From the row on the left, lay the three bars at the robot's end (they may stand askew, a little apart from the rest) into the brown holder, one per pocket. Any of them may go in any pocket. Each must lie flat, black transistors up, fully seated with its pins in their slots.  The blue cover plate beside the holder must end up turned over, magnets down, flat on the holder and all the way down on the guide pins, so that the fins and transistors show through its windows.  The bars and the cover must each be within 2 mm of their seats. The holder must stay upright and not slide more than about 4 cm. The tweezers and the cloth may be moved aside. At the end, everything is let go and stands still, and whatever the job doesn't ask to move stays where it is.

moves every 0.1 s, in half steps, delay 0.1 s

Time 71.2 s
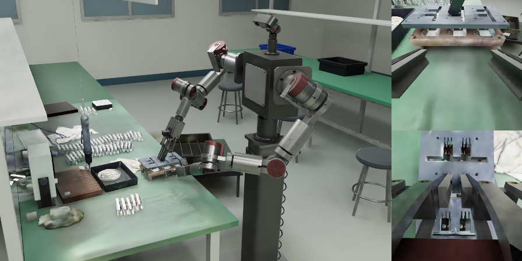C520 R457700695459588478454500589012e505650770 L474704669458544580589501546080e574664595

R502504499
R502502499
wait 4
R500496500
R500494500
R499490503
R501490506
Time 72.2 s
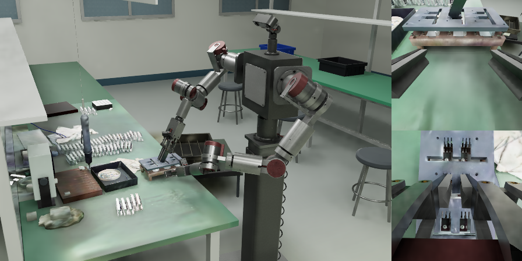C520 R457701694459589479454500589012e505650770 L474704669458544580589501546080e574664595

R502494508
R502498508
R502504503
R502508499
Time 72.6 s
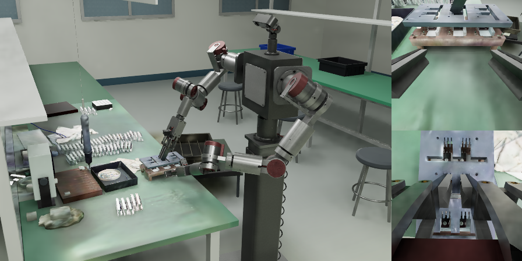C520 R458699695459588478454500589012e505650770 L474704669458544580589501546080e574664595

R502512496
R501512495
R502510496
R502506496
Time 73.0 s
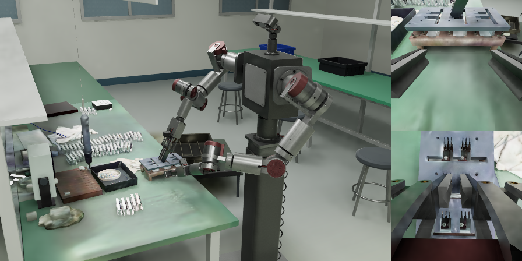C520 R458701695459588478454500589012e506651770 L474704669458544580589501546080e574664595

R501504497
hold
hold
hold
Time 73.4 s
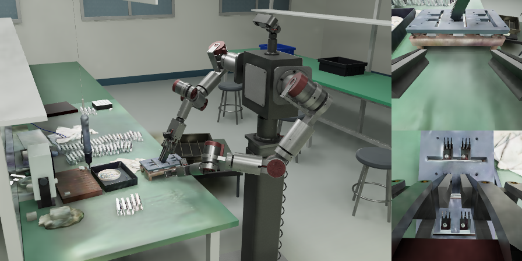C520 R458702695459589479454500589012e506651770 L474704669458544580589501546080e574664595

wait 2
R500502500
R502504499
R502504499
R502504499
R501506497
R501506497
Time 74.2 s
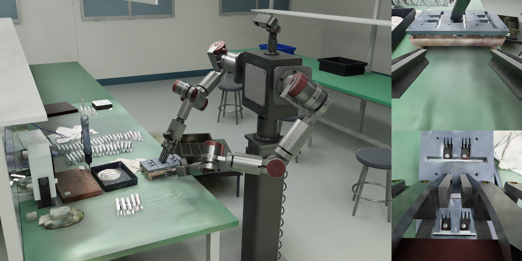C520 R458702694459588478454500589012e506651770 L474704669458544580589501546080e574664595

R500506500
R500506500
R501506502
hold
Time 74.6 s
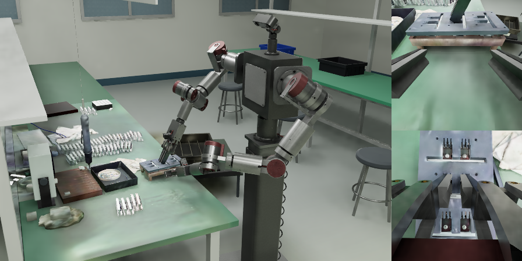C520 R458703694458588478454500589012e506651770 L474704669458544580589501546080e574664595

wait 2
R502494499
R502486499
R499480503
R498476508
R495482507
R496492505
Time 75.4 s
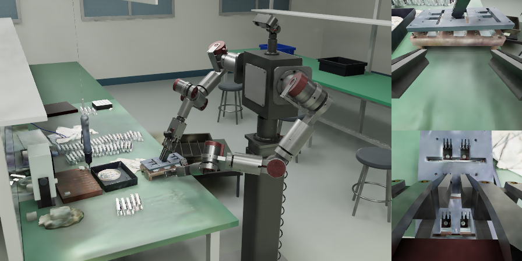C520 R458700695459589479454500589012e506650770 L474704669458544580589501546080e574664595

R498502501
R501506497
R502510496
R502512496
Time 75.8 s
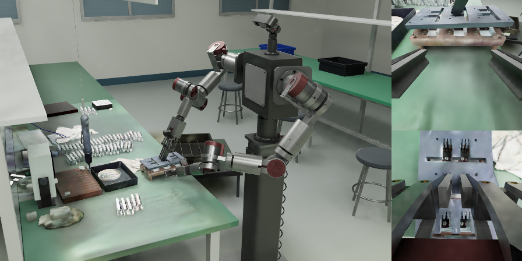C520 R458700695459589479454500589012e506650770 L474704669458544580589501546080e574664595

R502512496
R502508496
R502504499
hold
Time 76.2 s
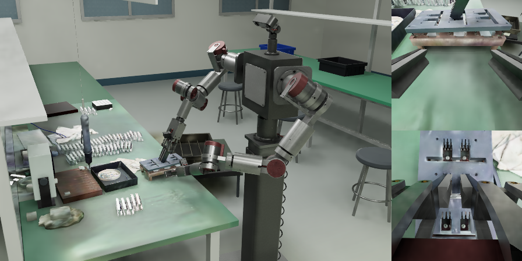C520 R458701694459589479454500589012e506650770 L474704669458544580589501546080e574664595

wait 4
R500496500
R500490500
R499486503
R496486505500500504490
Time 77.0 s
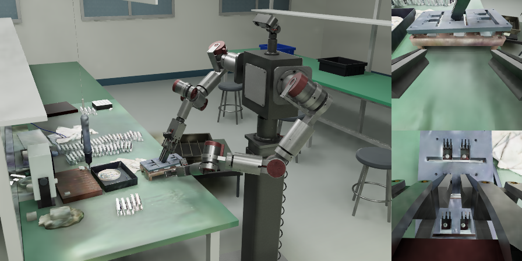C520 R458701695459589479454500589012e506650770 L474704669458544580589501546080e574664595

R496490505501500506490
R497496506503500505490
R499502503
R502506499
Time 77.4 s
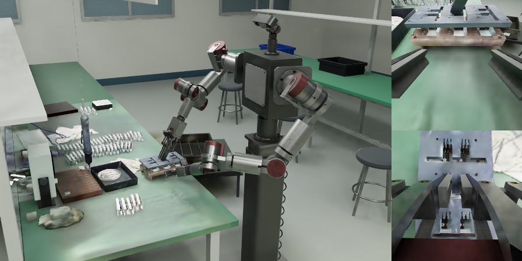C520 R457699696456588480454497589012e506650770 L474704669458544580589501546080e574664595

R504510495
R503514494
R502510496
R502508496
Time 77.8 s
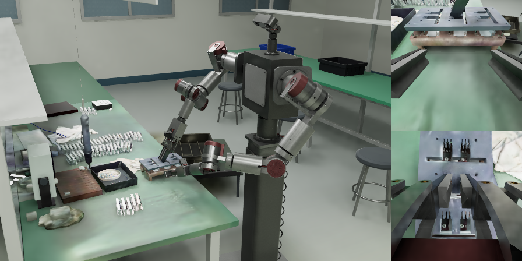C520 R458701695456587480454497589012e506651769 L474704669458544580589501546080e574664595

R501504497
hold
hold
hold
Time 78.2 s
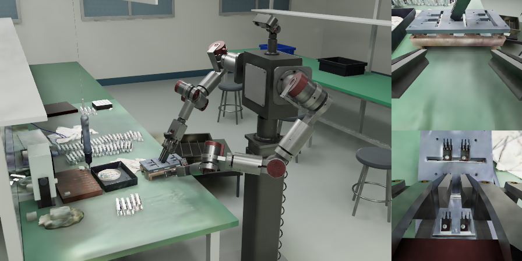C520 R458702695456587480454497589012e507651769 L474704669458544580589501546080e574664595

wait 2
R501496502
R500490500
R499486503
R499484505500502500490
R496488505
R496494505
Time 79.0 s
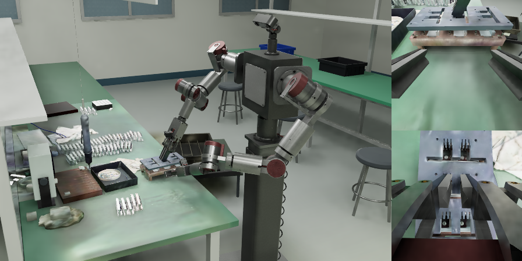C520 R458700695456588480454497589012e507650769 L474704669458544580589501546080e574664595

R498502501
R502508496
R502512496
R504512495
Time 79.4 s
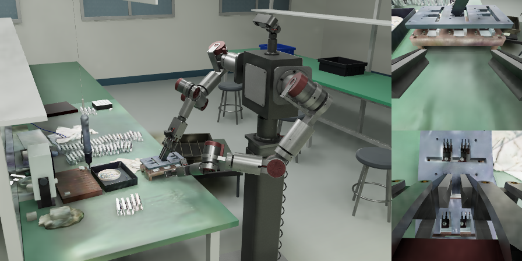C520 R458700695456587480455497589012e507650769 L474704669458544580589501546080e574664595

R502510496
R502508496
R502504499
hold
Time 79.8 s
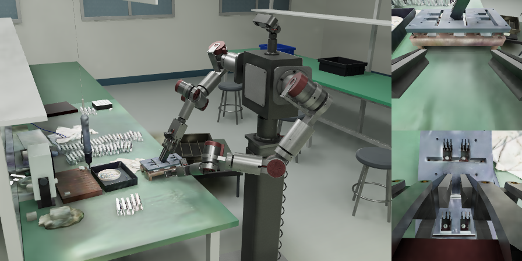C520 R458701695456587480455497589012e507650769 L474704669458544580589501546080e574664595

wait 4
R499502498
R499504498500502500490
R501504497
R501506497
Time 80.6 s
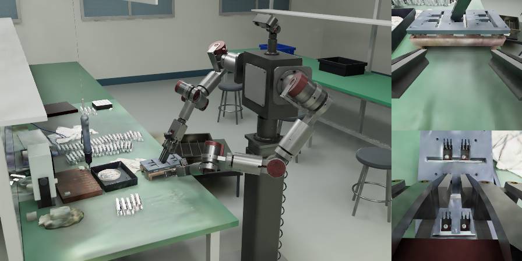C520 R458702694456587481455497589012e507651769 L474704669458544580589501546080e574664595

R500506500
R500506500
R500506500
R500506500
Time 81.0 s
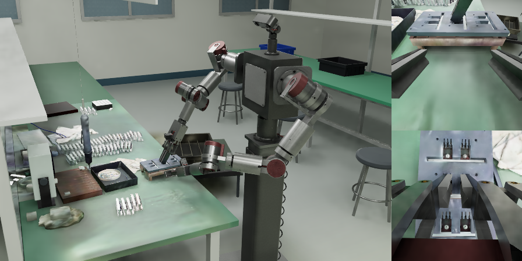C520 R458703694455587481455497589012e508651769 L474704669458544580589501546080e574664595

R500504500
hold
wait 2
R500502500500500500514
R500500500500500500506
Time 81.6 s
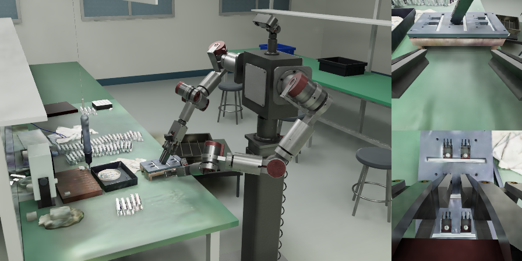C520 R458703694455587480455497589012e508651769 L474704669458544580589501546080e574664595

hold
hold
hold
hold
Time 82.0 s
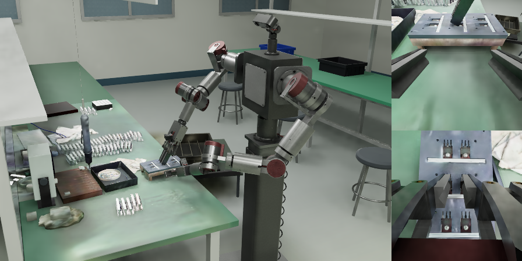C520 R458703694455587480455497589018e508651769 L474704669458544580589501546080e574664595

hold
R500488500
R500474500
R503454505
R505436509
R515438521
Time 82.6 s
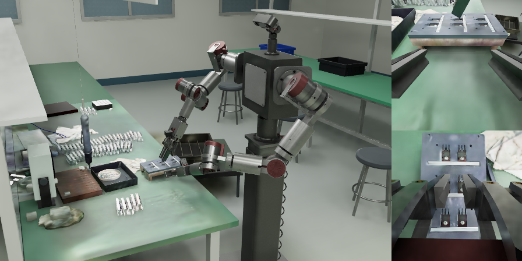C520 R459698696455588481456497590018e507649768 L474704669458544580589501546080e574664595

R522444534
R525458539
R523466540
R516478528
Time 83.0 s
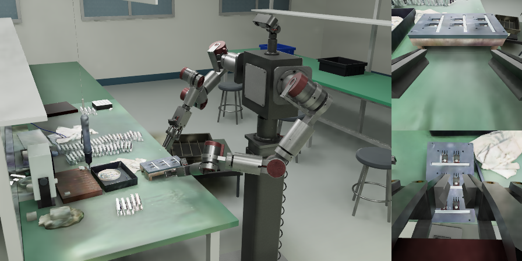C520 R463686701455587480455497589018e505648768 L474704669458544580589501546080e574664595

R509488516
R504494507
hold
hold
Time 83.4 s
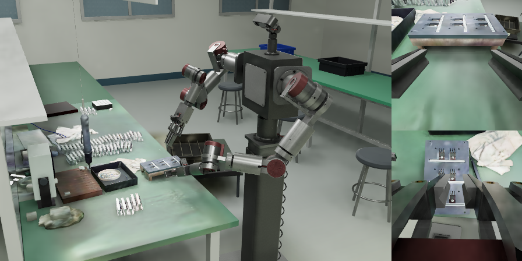C520 R465684704455587480456497590018e505649769 L474704669458544580589501546080e574664595

hold
hold
hold
hold
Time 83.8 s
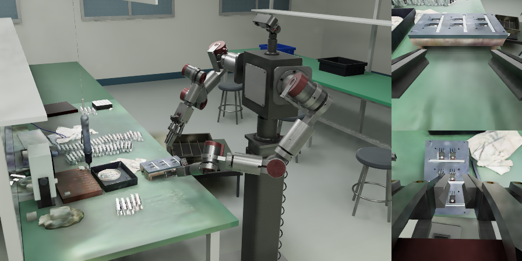C520 R465683704455587480456497590018e505649769 L474704669458544580589501546080e574664595

hold
hold
hold
hold
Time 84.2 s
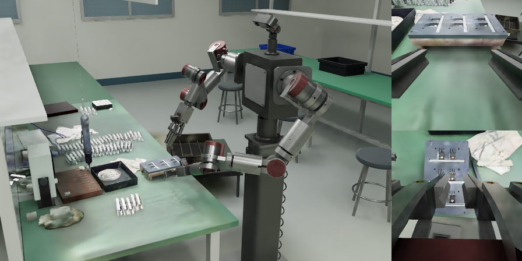C520 R465683704455587480456497590018e505649769 L474704669458544580589501546080e574664595

hold
hold
hold
hold
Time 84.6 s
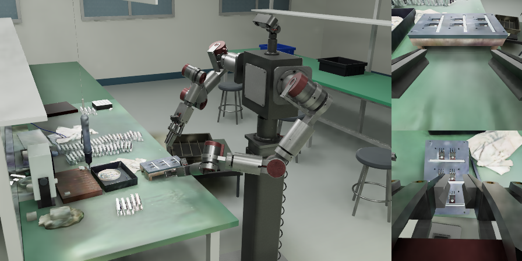C520 R465684704455587480456497590018e505649769 L474704669458544580589501546080e574664595

done
